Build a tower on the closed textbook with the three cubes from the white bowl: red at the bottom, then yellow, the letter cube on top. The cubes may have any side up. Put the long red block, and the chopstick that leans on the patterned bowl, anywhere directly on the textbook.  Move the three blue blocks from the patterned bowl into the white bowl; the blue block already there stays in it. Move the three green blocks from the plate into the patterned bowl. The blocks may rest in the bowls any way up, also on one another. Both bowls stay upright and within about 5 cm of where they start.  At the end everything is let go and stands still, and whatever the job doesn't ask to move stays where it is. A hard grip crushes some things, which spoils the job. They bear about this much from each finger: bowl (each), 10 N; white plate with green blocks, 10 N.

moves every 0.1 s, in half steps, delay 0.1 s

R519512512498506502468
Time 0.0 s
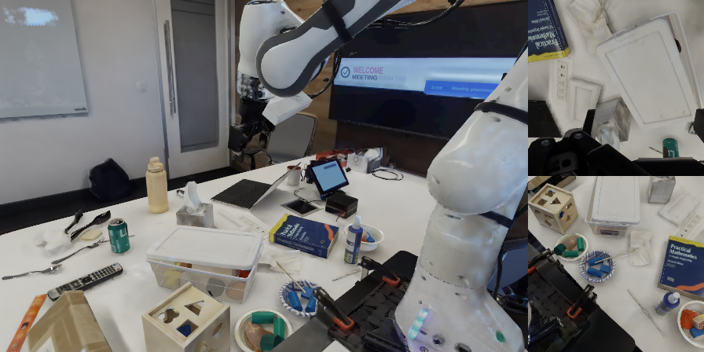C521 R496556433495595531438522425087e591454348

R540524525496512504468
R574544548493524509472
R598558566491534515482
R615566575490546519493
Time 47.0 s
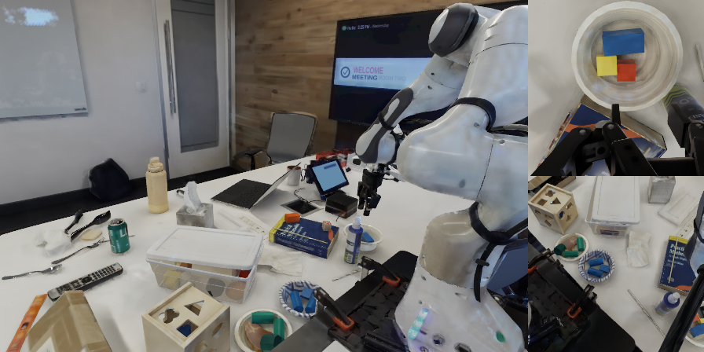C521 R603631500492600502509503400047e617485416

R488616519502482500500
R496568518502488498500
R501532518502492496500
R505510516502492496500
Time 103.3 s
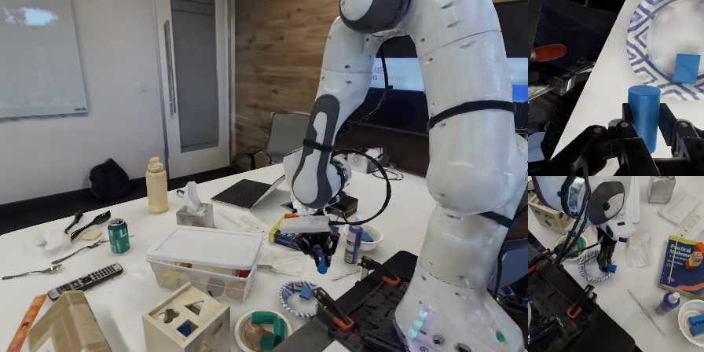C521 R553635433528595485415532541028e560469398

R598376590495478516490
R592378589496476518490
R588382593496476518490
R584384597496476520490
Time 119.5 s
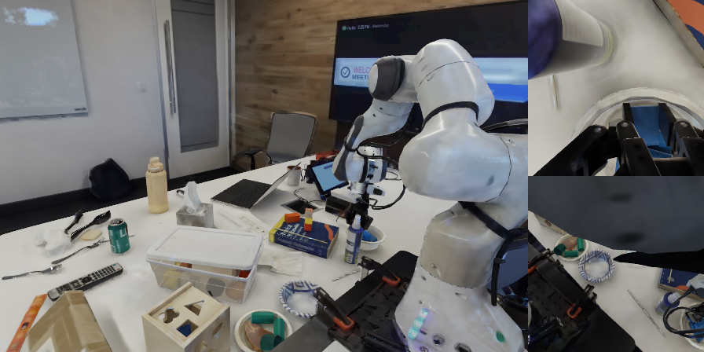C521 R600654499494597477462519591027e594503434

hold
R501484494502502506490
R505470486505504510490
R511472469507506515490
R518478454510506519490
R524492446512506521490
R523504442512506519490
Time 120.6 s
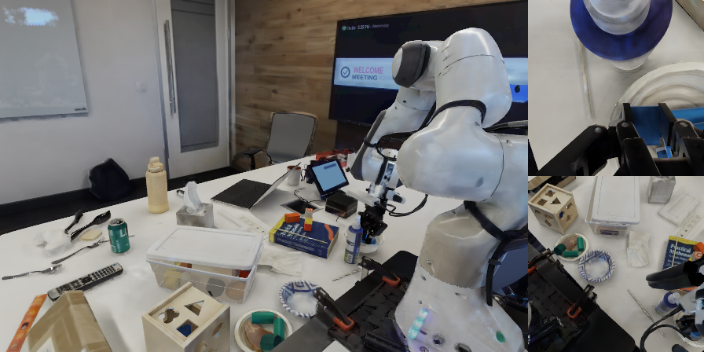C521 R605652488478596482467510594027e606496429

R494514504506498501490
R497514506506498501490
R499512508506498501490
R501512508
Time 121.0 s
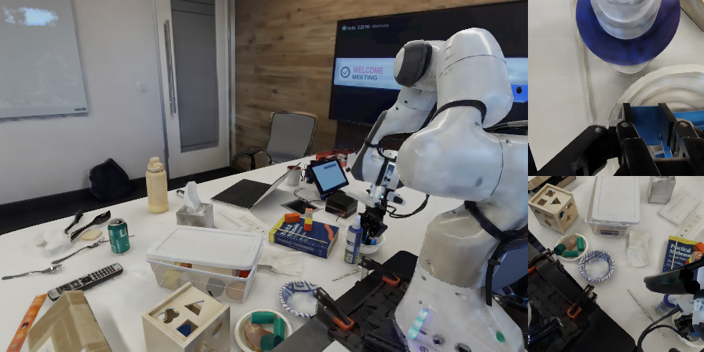C521 R604653487477596483467509594027e606496429

R503512508
R501512508
R501510508
R500510506
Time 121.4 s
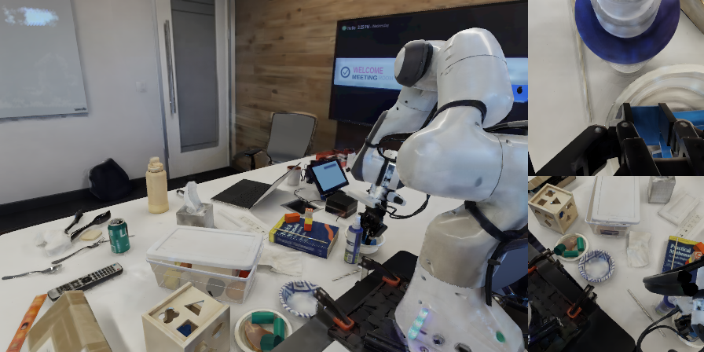C521 R604653487477596484467508594027e607496429

R500510504
R500508502
R500504502
R500502504
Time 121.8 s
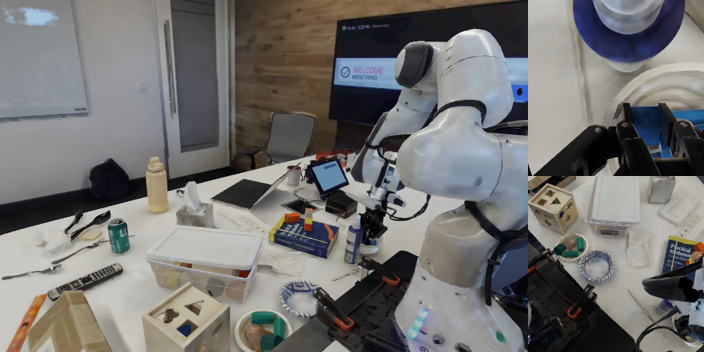C521 R605654487477596485467507594027e607497429

R500498506
R500498506
R500498504
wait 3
R497498512
R494496521
R494496519498500500514
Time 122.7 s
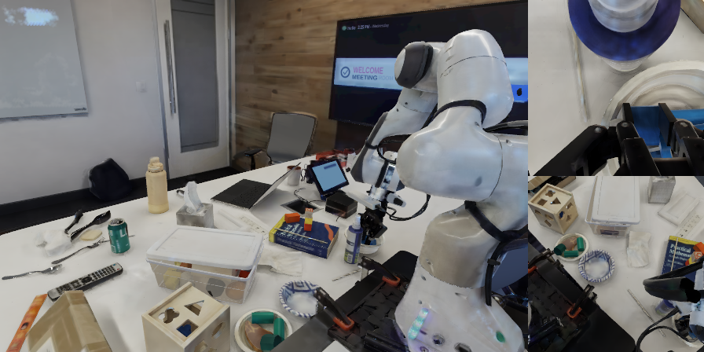C521 R605654489477596486467506594027e607497429

R495496510498500500512
R500478506496500498512
R506460503
R517418507
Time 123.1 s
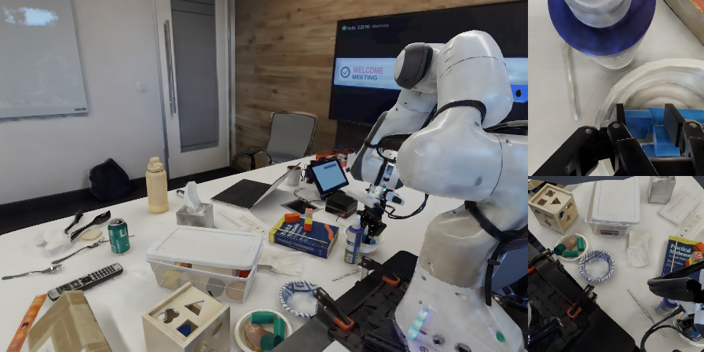C521 R604653491477596486466505594040e607497429

R525380510
R535342509498496496509
R541318507498492496509
R520310480500486494506
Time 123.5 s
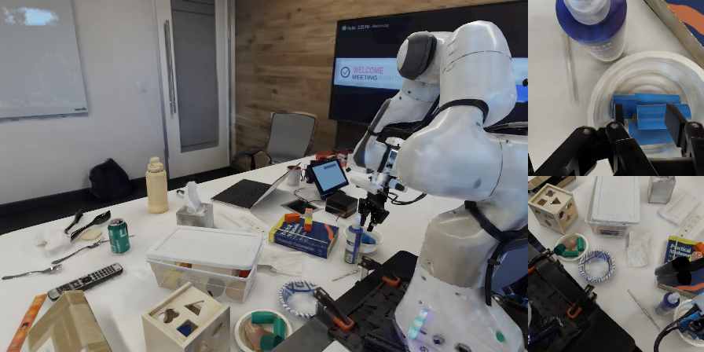C521 R607639496476596487466504594045e606490425

R502314454499480492500
R462348409499474490500
R429378373501470490500
R399422348501466488500
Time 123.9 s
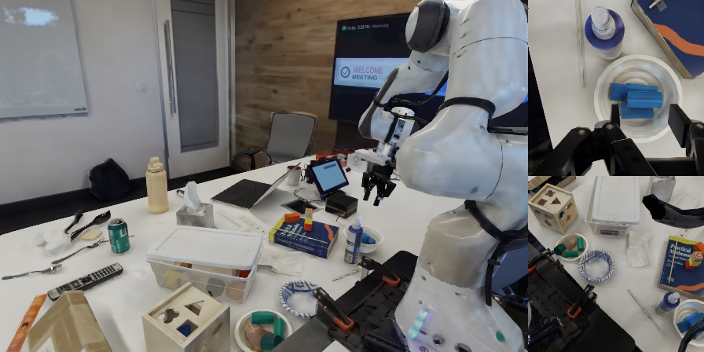C521 R606614496478597487458502591048e602476413

R386450335501462488500
R386474335505460486500
R388488339507460485500
R395496342507460485500
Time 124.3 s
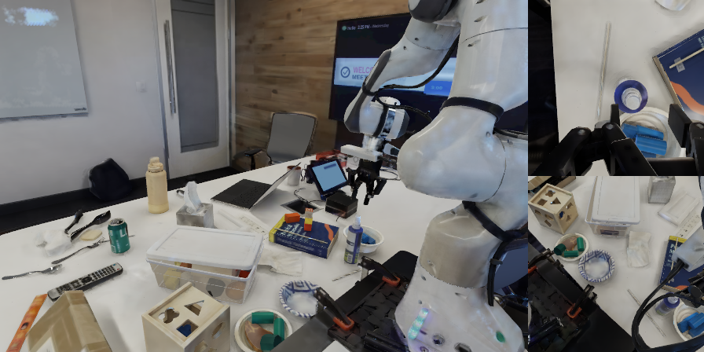C521 R587608477483597484442504582048e594464400

R397500346509458487500
R399500352509458487500
R402500354509458487500
R404500357507458487500
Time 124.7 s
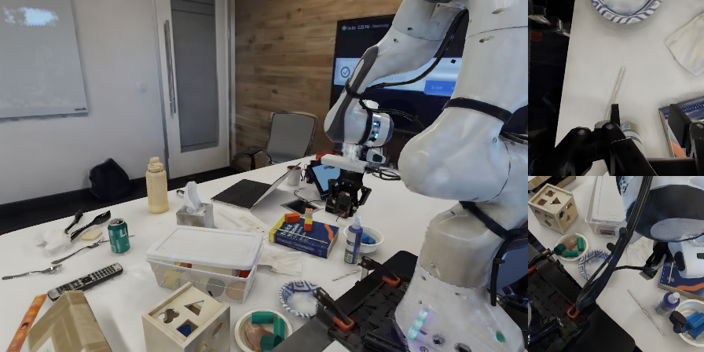C521 R568609457490598483427504568048e587459389

R404502361507458487500
R405512365507460487500
R405522369507462487500
R409538373507464487500
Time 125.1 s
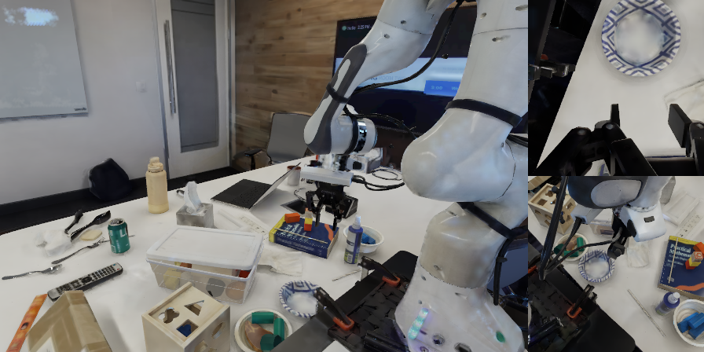C521 R550611438497598482413506549048e580457381

R412552377505464488500
R414572385505466490500
R413590391501468492500
R413610397500472494500
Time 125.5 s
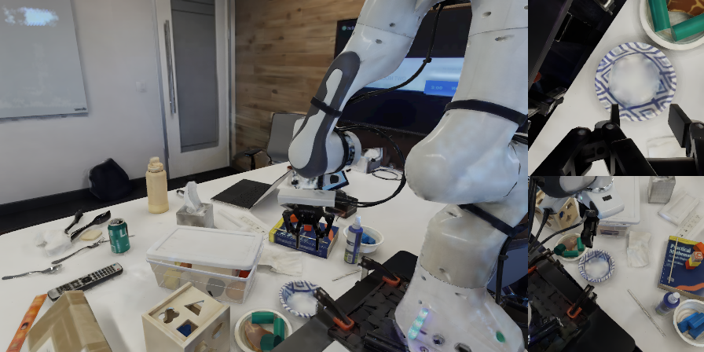C521 R534618420506599485405510531048e574458382

R413624399496476494500
R420632410496480494500
R425636420496482494500
R449620444498488494500
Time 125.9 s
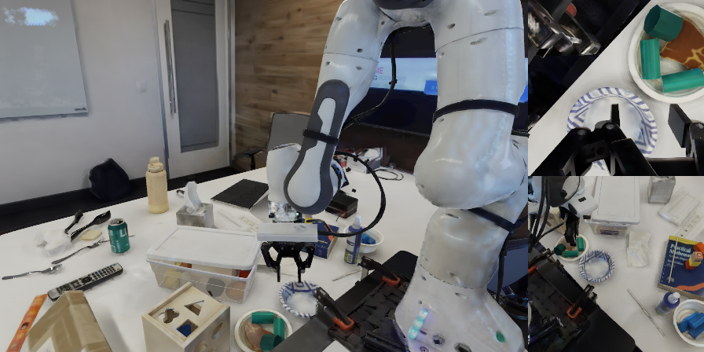C521 R521633404510598485402512517048e561467394

R469604462500494496500
R487568485
R498538500
R502516506
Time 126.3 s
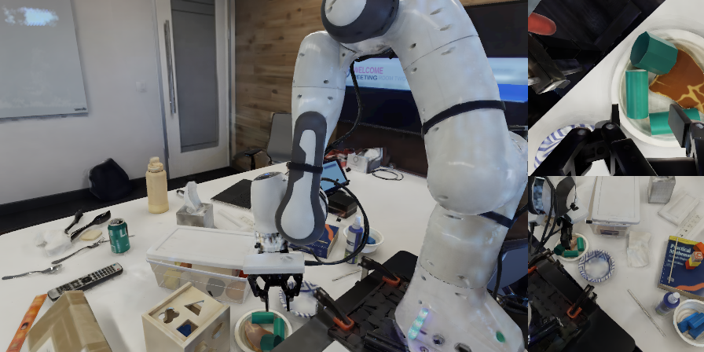C521 R515647397512598484402514512048e547478400

R505504508
R504500506
R506500501
R506498500
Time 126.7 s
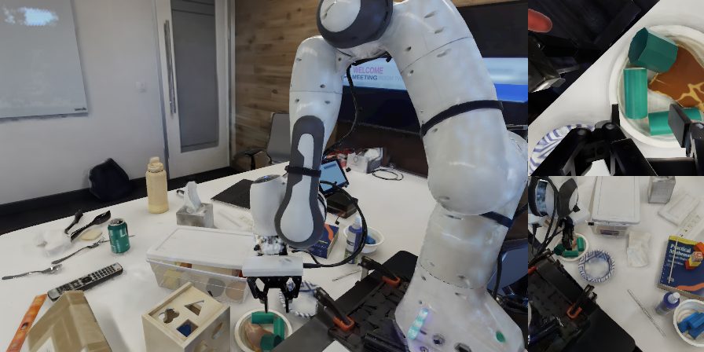C521 R515648398512598484402514512048e546480401

R506498498
R504498498
R504498498
R504498498
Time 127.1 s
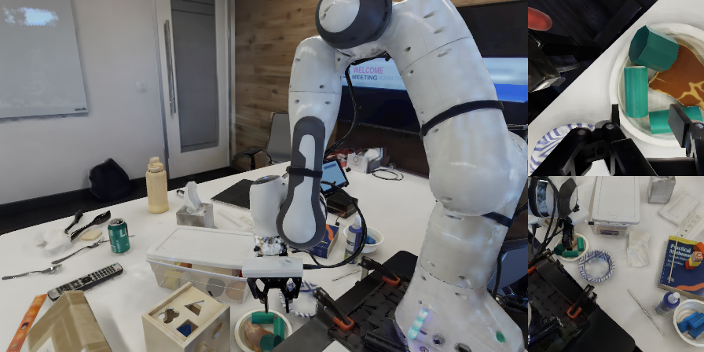C521 R515648398512598485402514513048e545480401

R504498498
R504498500
R502496500
hold
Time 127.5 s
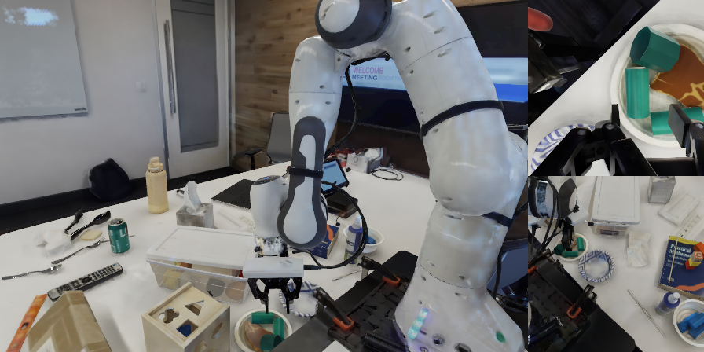C521 R516649398512598485402514513048e545480401

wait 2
R496520504504498502500
R493544507506496503500
R496564500506498501500
R499580492
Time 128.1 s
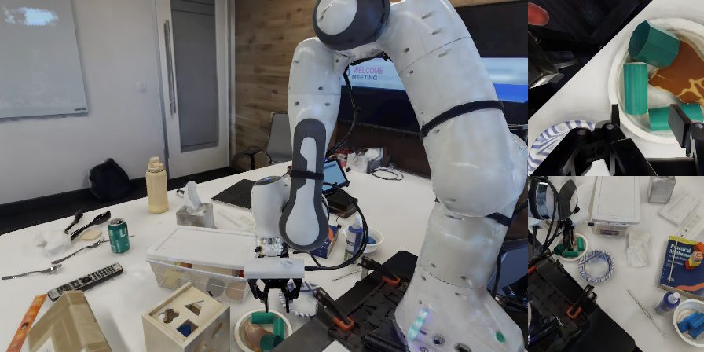C521 R515650399511599488402512512048e543481400

R499580492
R500574496
R500556500
R500540502
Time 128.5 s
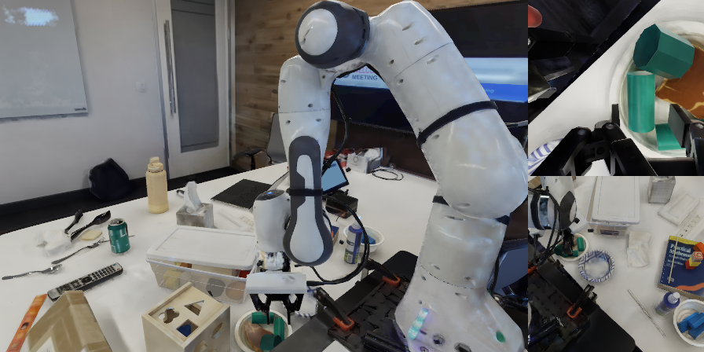C521 R517658397511599488401512512048e536487400

R498528504
R496520504
R494518504
R494518502
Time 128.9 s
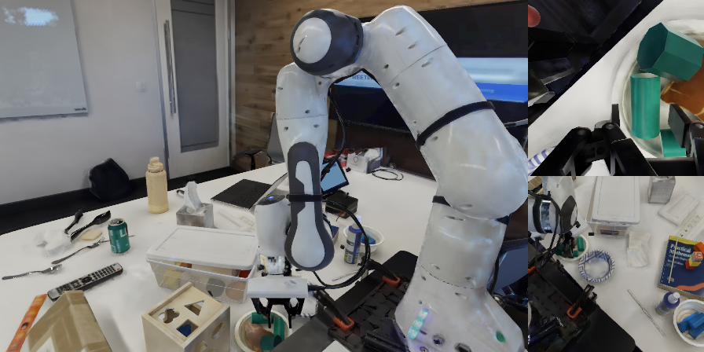C521 R517660397511599488402512512048e534490400

R494518502
R494518502
R494516502
R496514502
R498508502
hold
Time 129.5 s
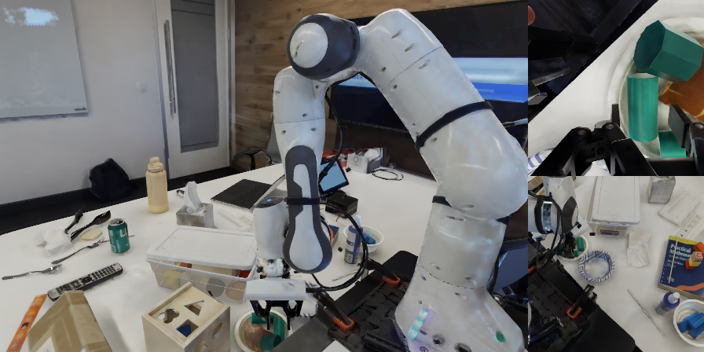C521 R517662397511599489402513512048e533492400

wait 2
R500496500
R500496500
R500496500
R500496500
R500496500
R500496500
R500496500
R500496500500498500460
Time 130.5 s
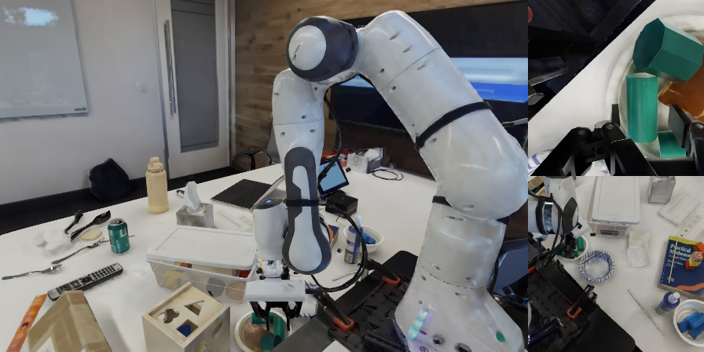C521 R517662398511599489402513512048e533492401

R500496500500498500460
R500496500500498500460
R502496500500500500466
R502496498500500500471
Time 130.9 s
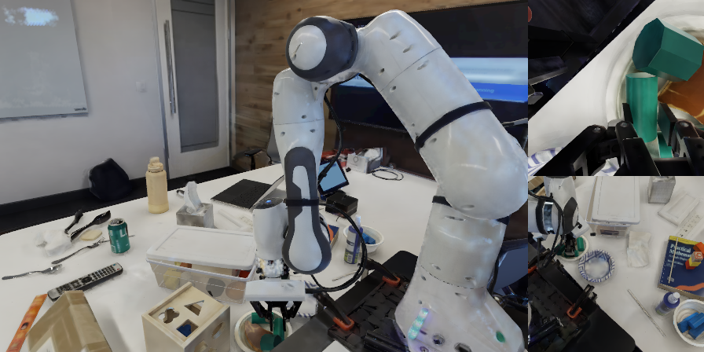C521 R516662398511599489402513512029e533492401

R502496498500500500471
R504498498500500500471
R504498498
R504498498
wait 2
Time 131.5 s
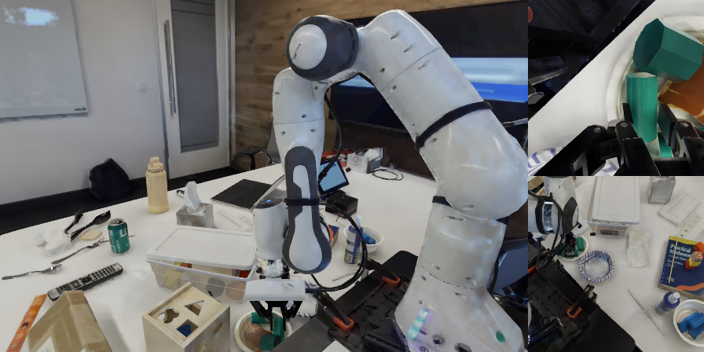C521 R516662398511599489402513512029e533492400

R504482502
R506464505
R511428511
R517396515
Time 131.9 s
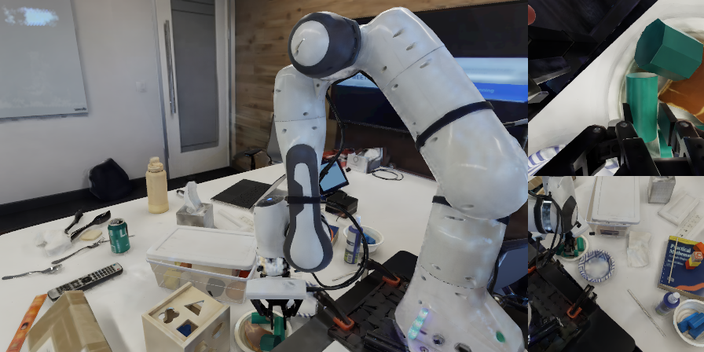C521 R517660398511599489401512512029e535489400

R532362525500502498490
R545336536498504496490
R578368566498508494490
R604406590498512494490
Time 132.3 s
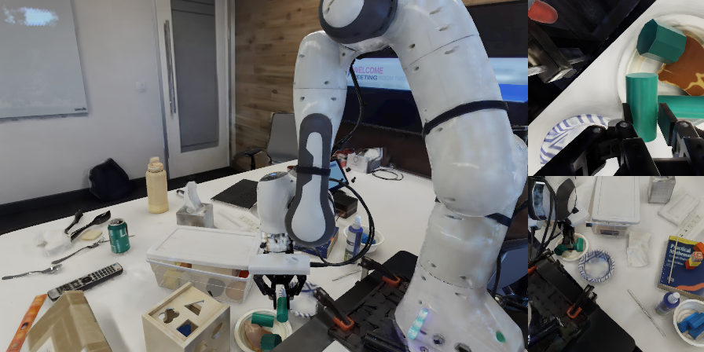C521 R519643401511599489402512514029e548476398

R612480597497516492490
R604542588495518492490
R574584566493514493490
R546608552494510495490
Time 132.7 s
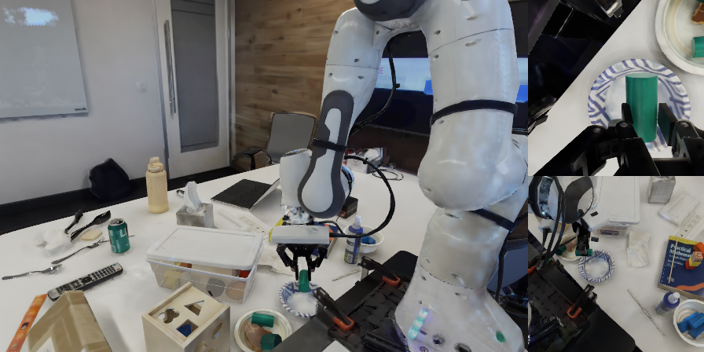C521 R536637416513598488404516523029e561469399

R517614539494506499490
R504614530
R498604522
R494594519
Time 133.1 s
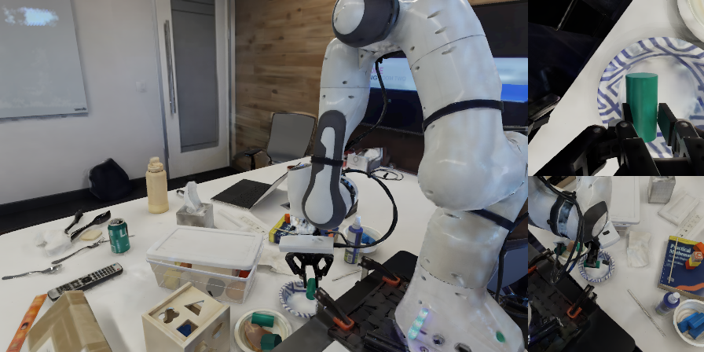C521 R541648420514598485406518528028e557478408

R493580515
R493568513
R497552508
R499538506
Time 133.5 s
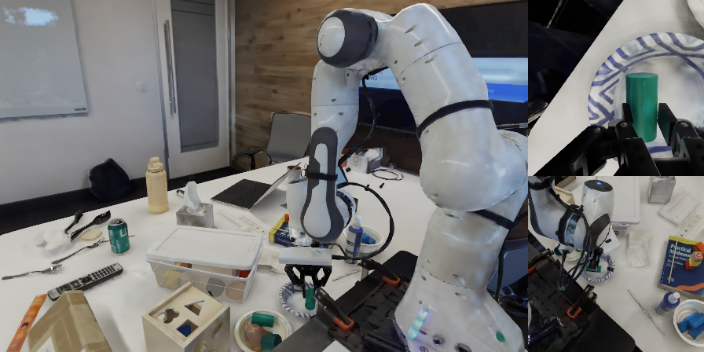C521 R541657420514598485405518527028e552486414

R499528508
R497522508
R495518510
R495518510
